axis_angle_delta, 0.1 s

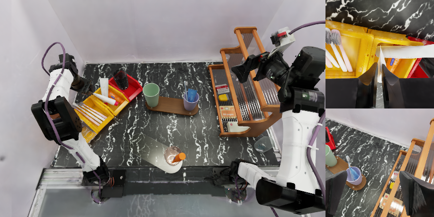R 324 -279 407, 89 42 -18, 43 -90 0, 90. L 412 413 135, 33 17 -93, 90 -35 25, 2. Camera -123 11 849, 51 2 -86, 0 -100 -2

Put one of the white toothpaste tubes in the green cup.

right position: 0.0 0.0 0.0; gripper: 9.0
left position: -0.8 -0.2 9.9; rotation: 0.81 -0.53 -0.25 13.4; gripper: 0.0
